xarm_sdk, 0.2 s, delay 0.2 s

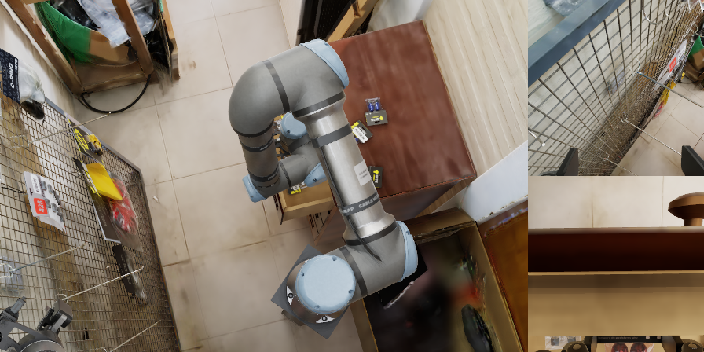R 273 -554 -140, -1 0 -100, 74 -67 0, 58. L 374 143 613, 48 -2 -88, -2 -100 1, 87. Camera 42 -67 1764, 14 -20 -97, -83 -56 0
right.set_servo_cartesian([273.0, -554.1, -139.6, -179.8, 0.4, 48.0])
right.set_gripper_position(560)
left.set_servo_cartesian([373.8, 143.5, 612.6, 179.1, -28.8, -0.7])
left.set_gripper_position(845)

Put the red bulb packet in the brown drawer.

right.set_servo_cartesian([271.6, -553.3, -148.0, -179.9, 0.4, 47.9])
right.set_gripper_position(558)
